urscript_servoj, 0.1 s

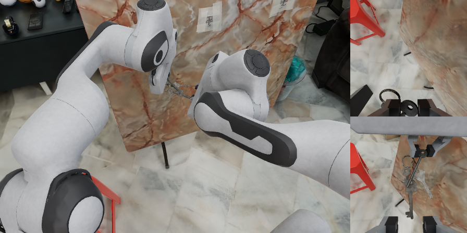R joints 23 -28 -18 -145 7 150 -8, 491 -194 421, 49 25 -83, 73 -63 24, 26. L joints 6 30 -51 -78 20 104 -57, 587 -123 419, 5 -11 -99, 85 -52 10, 18. Camera 10 38 1061, 54 -18 -83, -32 -95 0
servoj([0.4066, -0.4813, -0.3096, -2.5294, 0.1301, 2.6160, -0.1452]) # right
rq_move(169) # right
servoj([0.1033, 0.5270, -0.8828, -1.3615, 0.3571, 1.8190, -0.9942]) # left
rq_move(198) # left

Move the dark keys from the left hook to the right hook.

servoj([0.4142, -0.4565, -0.3116, -2.5321, 0.1326, 2.6486, -0.1596]) # right
servoj([0.1039, 0.5245, -0.8828, -1.3631, 0.3578, 1.8177, -0.9963]) # left
rq_move(255) # left
